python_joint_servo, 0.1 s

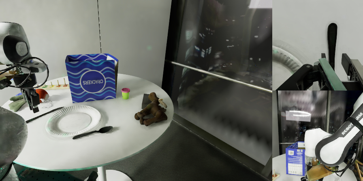R joints 12 -14 32 -154 10 139 51, 289 268 54, -2 -3 -100, 25 97 -3, 33. Camera -57 -361 435, 83 34 -44, 40 -92 4
arm.servo_j([0.215, -0.240, 0.557, -2.682, 0.167, 2.428, 0.884])
arm.gripper.move(0.033)

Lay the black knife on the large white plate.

arm.servo_j([0.195, -0.150, 0.575, -2.710, 0.100, 2.555, 0.930])
arm.gripper.move(0.034)
